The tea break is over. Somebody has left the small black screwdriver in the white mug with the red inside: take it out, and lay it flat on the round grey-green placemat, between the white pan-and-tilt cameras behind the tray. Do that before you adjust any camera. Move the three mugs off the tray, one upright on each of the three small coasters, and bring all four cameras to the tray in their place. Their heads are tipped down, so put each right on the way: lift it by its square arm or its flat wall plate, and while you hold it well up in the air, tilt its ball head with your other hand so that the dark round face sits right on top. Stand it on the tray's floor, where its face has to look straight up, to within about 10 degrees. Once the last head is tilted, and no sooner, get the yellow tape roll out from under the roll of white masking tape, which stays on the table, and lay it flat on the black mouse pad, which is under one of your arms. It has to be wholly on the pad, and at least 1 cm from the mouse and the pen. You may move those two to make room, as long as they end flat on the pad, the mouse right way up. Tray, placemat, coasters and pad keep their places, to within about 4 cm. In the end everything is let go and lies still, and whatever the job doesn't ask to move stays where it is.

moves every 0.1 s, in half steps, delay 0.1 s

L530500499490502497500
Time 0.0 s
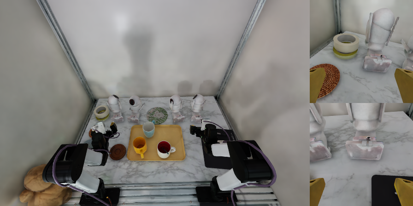C545 R573691379504546589600503494093 L410677378478516596596487524093

L560500497479504494500
L574492498475504495500
L573480504475498493500
L567490503467494494500
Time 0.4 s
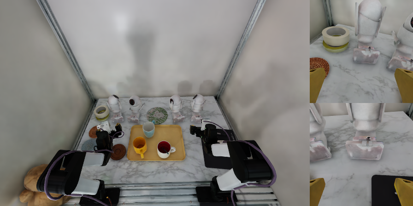C545 R573691379504546589600503494093 L421677378485525596597488519093

L562504499463492494500
L562504493463492494500
L563502491461490496500
L563496491465490496500
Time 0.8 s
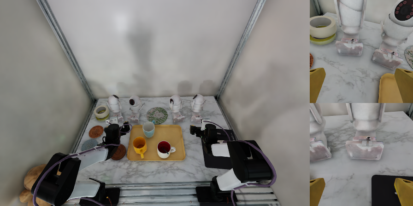C545 R573691379504546589600503494093 L435677379488540591598488519093

L566492493465490496500
L563504491462490498500
L563512487460490500500
L564508483460490502500
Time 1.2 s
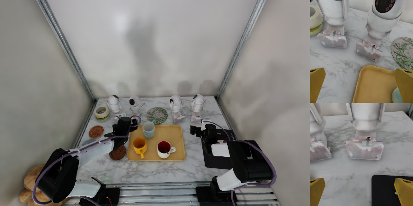C545 R573691379504546589600503494093 L449674380490554584597487519093

L564504481460490502500
L562500481460490502500
L562504475460490504500
L561510469460492504500
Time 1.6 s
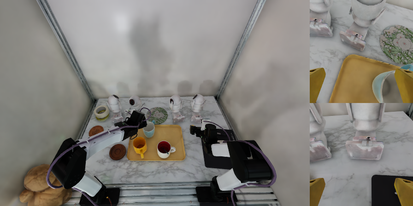C545 R573691379504546589600503494093 L462673380491566575597489521093

L559514465460492506500
L537514468468494506500
L527516469470494505500
L521518468474494505500
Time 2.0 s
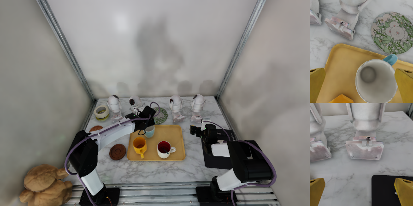C545 R573691379504546589600503494093 L474673378490577563597493524093

L527516475476496505500
L527514475478496504500
L520512478482496504500
L514508480485496506500
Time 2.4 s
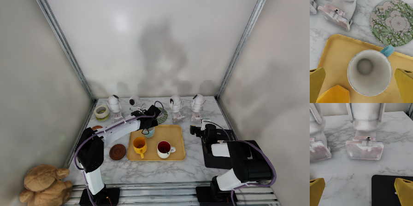C545 R573691379504546589600503494093 L479675376489582556597495526093

L510508483487498506500
L512506485487498506500
L512506485487498506500
L512506485489498505500
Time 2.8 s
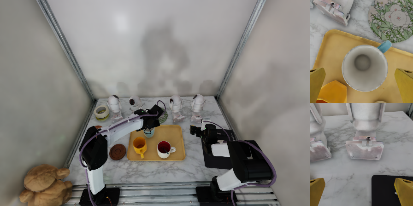C545 R573691379504546589600503494093 L482676375488585552596497527093

L506506485491498505500
L498506486492498505500
L497502488492498505500
L497502490494498505500
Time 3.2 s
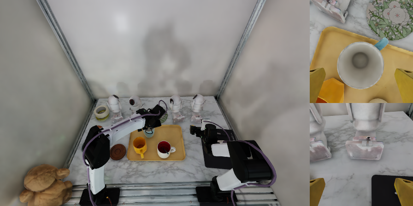C545 R573691379504546589600503494093 L483676374489586550596497527093

L497502492494500505500
L497502492494500505500
L497502494
L499500494
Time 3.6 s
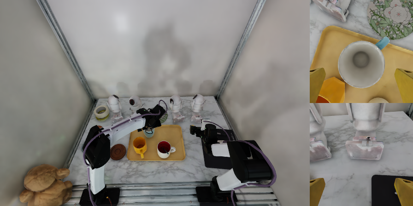C545 R573691379504546589600503494093 L483676374488586549596498527093

L498502496
hold
hold
hold
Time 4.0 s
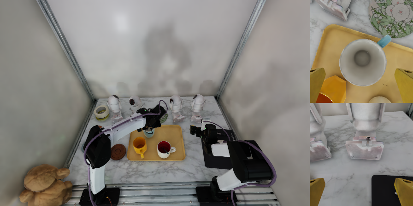C545 R573691379504546589600503494093 L483676373487587548596500527093

hold
L500518504
L503534506
L500534504
L503544506
L505546508
L505542508
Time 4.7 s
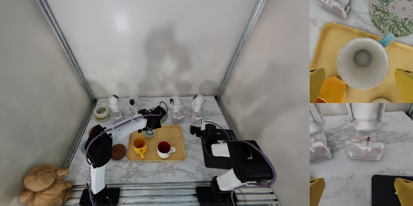C545 R573691379504546589600503494093 L483680373486587547596501527093

L501538510504498500500
L499532512
L498528514
L494528515506498501500
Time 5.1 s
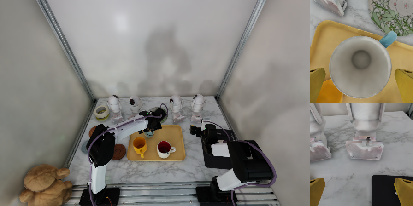C545 R573691379504546589600503494093 L484684374486587547596501527093

L492528515504498504500
L492530515504498504500
L490526515504498504500
L487518513506498503500
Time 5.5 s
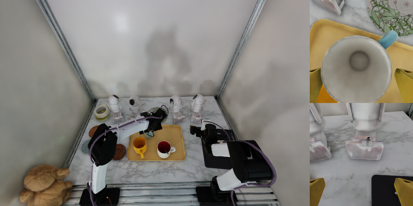C545 R573691379504546589600503494093 L485686375486587547596500527093

L487512511506498503500
L485510510504498504500
L485508510505498506500
L485508510505498506500
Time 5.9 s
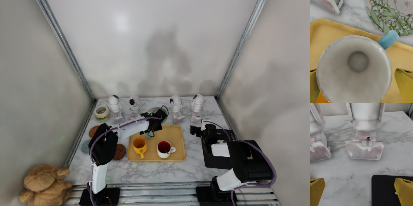C545 R573691379504546589600503494093 L485688375487587548596500527093

L487508509504498504500
L489506507
L492502505
L498498502
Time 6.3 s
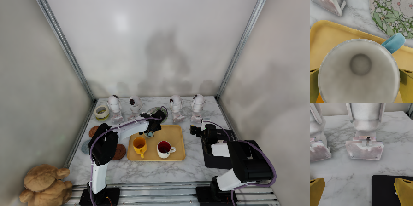C545 R573691379504546589600503494093 L483689376485586549596501529093

hold
hold
hold
hold
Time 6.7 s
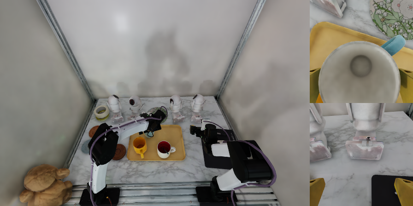C545 R573691379504546589600503494093 L483689376485586549596501528093

R500500500500500500460 L500498498500500500460
R500500500500500500460 L500498498500500500460
R500500500500500500462 L500498498500500500460
R500500500500500500482 L500498498500500500460
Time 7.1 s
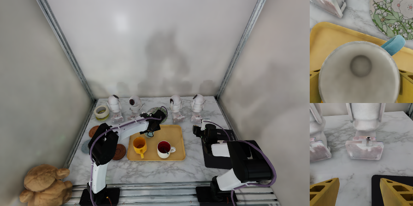C545 R573691379504546589600503494050 L483689377485586550596501528082

R500500500500500500490 L500498498500500500460
hold
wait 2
R482496486492496501500 L500478498
R465492472482494500500 L500456500
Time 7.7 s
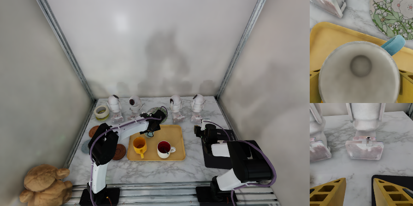C545 R573691379504546589600503494037 L483689377485586550596501528082

R453486461478492500500 L500428500
R449476461478492500500 L502398504
R469480473482496500500 L509396509506500495490
R475486475480498498500 L483402512507500493490
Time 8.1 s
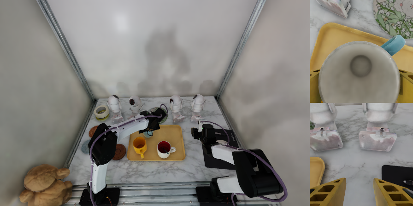C545 R567690374499553585600503500037 L482685375482587547596505528082

R475488473480500498500 L451416508504500496490
R469482471480498500500 L426416506504500496490
R469476473482498500500 L408414508505500491490
R471474473484500500500 L406422508507502491490
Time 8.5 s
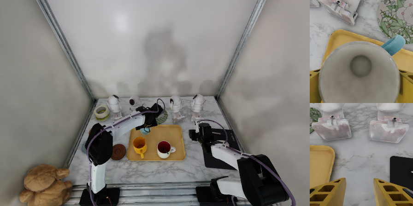C545 R561690369496564577600502504037 L476678377481587545596506529082

R471476471482500500500 L412436506507506491490
R479478476488500499500 L445450508509506491490
R481476478488500499500 L451456511511508489490
R479476476488500499500 L450452520513508487490
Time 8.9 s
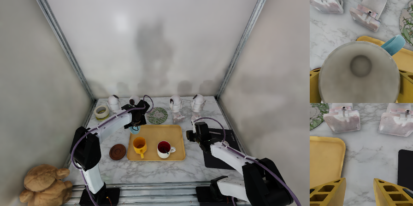C545 R556689365493570571600503507037 L459675377479588542595509530082

R471470475486498500500 L436450521514508484490
R478468480490500499500 L447444526517504486490
R479470478490502499500 L449444526519506486490
R479472474488500499500 L451446528519508486490
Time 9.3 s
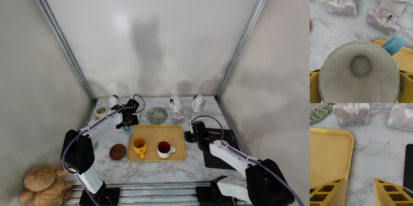C545 R551688362491576565599503510037 L447675377479589540595509530082

R473470471486500500500 L440450525519510486490
R479468478490500499500 L451448526519506488490
R479470476488500499500 L451448528521508488490
R479474472486500498500 L451448532521510488490
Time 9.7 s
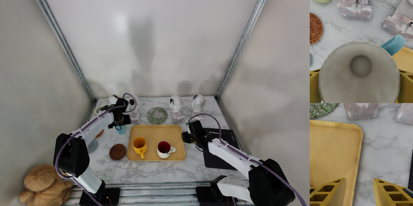C545 R546686359490580559599504512037 L435675377480590539595508530082

R472472467484498498500 L441450531521510488490
R481478474488500497500 L451448530521508490490
R483484472486502498500 L451446532523508491490
R482488468481500496500 L451446534523510491490
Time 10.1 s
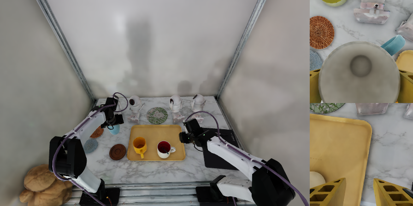C545 R542683356487583555599505515037 L425675378481591538595507531082

R474482465479498496500 L439448535525510489490
R481484472483500496500 L449446534525508491490
R480486468483500496500 L449448534525510493490
R478488462479498496500 L450448538525512493490
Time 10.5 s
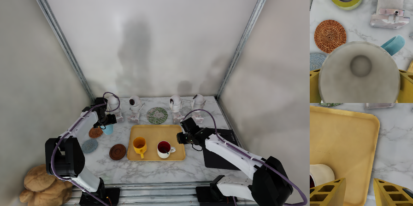C545 R537681352487587548598506517037 L412675379482591537595506531082

R472484461477496496500 L438448541527512493490
R478486468482498498500 L446448538526510495490
R478488462482498498500 L446454542526510495490
R475490456478498498500 L445458546526512495490
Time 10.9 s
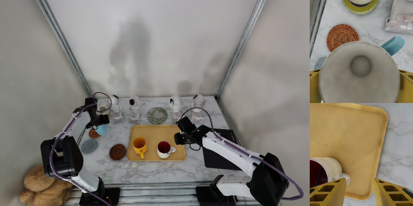C545 R533679349487590542598506519037 L401675378483591537595505531082

R467486453476496499500 L434462554526512495490
R474486463480498498500 L444462555526510497490
R475488458478496498500 L444474559526510499490
R473490453476496499500 L447478562528512499490
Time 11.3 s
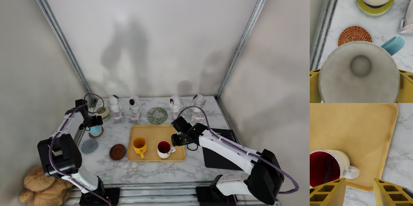C545 R528678345486593535598507521037 L390678378484592536595504531082

R466488447474494499500 L439486565528512499490
R475490456480496498500 L448480560528510499490
R474490451477496496500 L470476558526510501490
R474492449475496497500 L494468559528510501490
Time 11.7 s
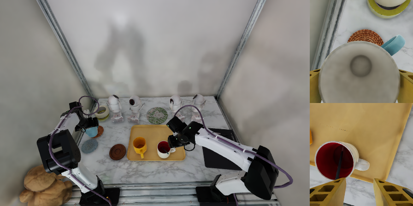C545 R523677341485595529597508523037 L382682379485592536595503531082

R468490447473496497500 L502468556528510499490
R481492456478498498500 L504472550526508497490
R487492459479498496500 L503476544522508498490
R490494461481498496500 L507478542520508498490
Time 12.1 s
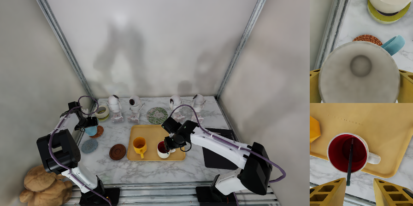C545 R517676336484597521596510525037 L380682381485591540595503530082

R486492461481498496500 L507478542520508498490
R488494463482498498500 L505480542520506498490
R492494465483498496500 L504478540520506498490
R492494467483498496500 L504478540520506498490
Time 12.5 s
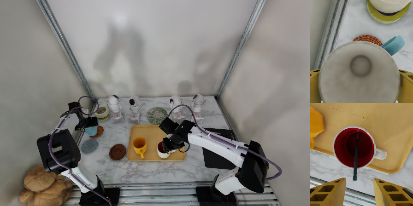C545 R515676334484597517596511526037 L380682381485590540596503529082

R490494467483498496500 L504478540520506498490
R492492469486498498500 L502476540520506498490
R499494472488500497500 L502478536518506498490
R503494475489500495500 L501482528514504498490
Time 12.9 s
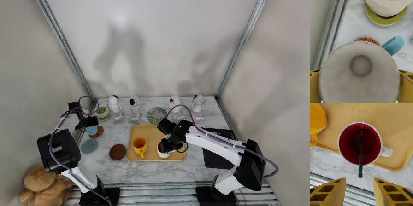C545 R513676332484598513596512527037 L381682383486589543596501528082

R504494477489500495500 L500486520510502499490
R504494479489500495500 L499488512506502499490
R504494479492500497500 L499490508
R506496483492500497500 L498492504
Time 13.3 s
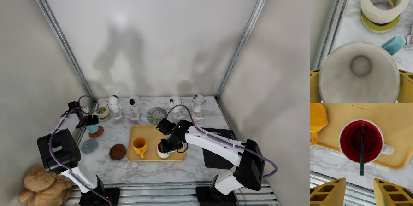C545 R512675331484598511596512526037 L381681385488587547596499527082

R507498487494500497500 L498492504
R505496493 L496492504
L496492504
L498492502
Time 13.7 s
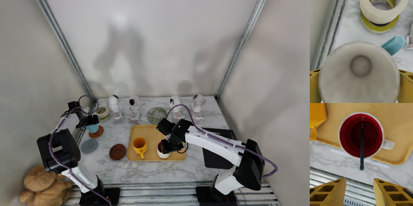C545 R513675329486599508596512526037 L381681386488587548596499526082

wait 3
L500512498
L500522498
L500528498
L500536498
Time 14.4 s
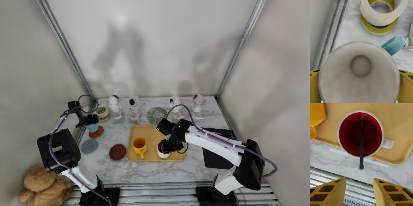C545 R513675329486599508596512526037 L381680387488586549596499526082

L501542494
L505542489
L505542487
L505542487
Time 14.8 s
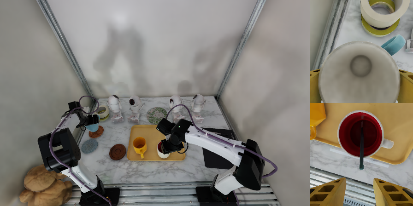C545 R513675329486599508596512526037 L381682387487586549596499526082

L503544490
L505540489
L505534489
L505528487
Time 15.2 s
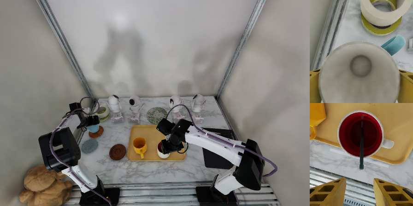C545 R513675329486599508596512526037 L381684387487586549596499526082

L505526487
L505526487
L505522487
L503514492
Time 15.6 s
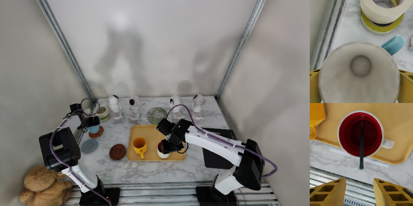C545 R513675329486599508596512526037 L381686386488587549596499526082

L500506498
hold
hold
hold
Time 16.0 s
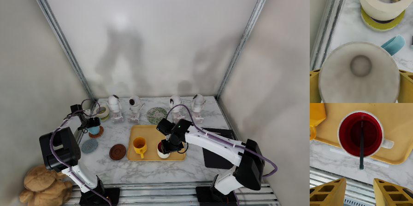C545 R513675329486599508596512526037 L381687386488587548596499526082

hold
hold
L500502500500500500514
L500500500500500500512
L500500500500500500511
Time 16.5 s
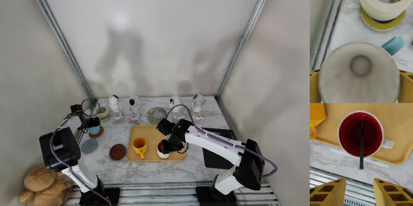C545 R513675329486599508596512526037 L381687386488586549596499526086

L503504494
L505506489
L505506489
R497526506502502500500 L508490479
R493546511502506500500 L511476471494500499500
